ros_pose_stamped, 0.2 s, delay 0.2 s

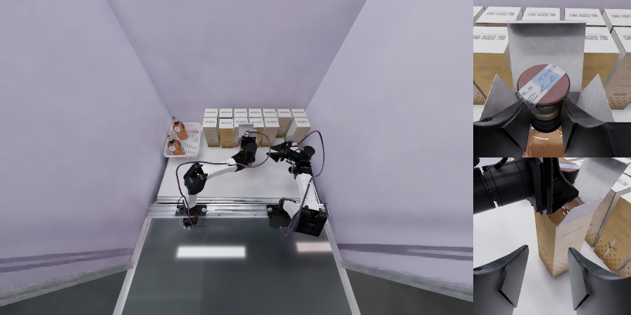R 283 -199 310, 49 87 0, 87 -49 -2, 49. L 396 -65 292, 100 3 0, 3 -100 1, 33. Camera -165 11 956, 53 -1 -85, 0 -100 1
right_pose: {position: {x: 0.2826, y: -0.1987, z: 0.3098}, orientation: {x: -0.613, y: -0.351, z: -0.608, w: 0.362}}
right_gripper: {position: 0.0492}
left_pose: {position: {x: 0.3960, y: -0.0653, z: 0.2920}, orientation: {x: -0.708, y: -0.015, z: -0.706, w: 0.009}}
left_gripper: {position: 0.0325}

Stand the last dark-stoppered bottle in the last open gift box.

right_pose: {position: {x: 0.2827, y: -0.1987, z: 0.3098}, orientation: {x: -0.613, y: -0.351, z: -0.608, w: 0.362}}
right_gripper: {position: 0.0498}
left_pose: {position: {x: 0.3891, y: -0.0566, z: 0.2633}, orientation: {x: -0.706, y: -0.018, z: -0.708, w: 0.012}}
left_gripper: {position: 0.0000}
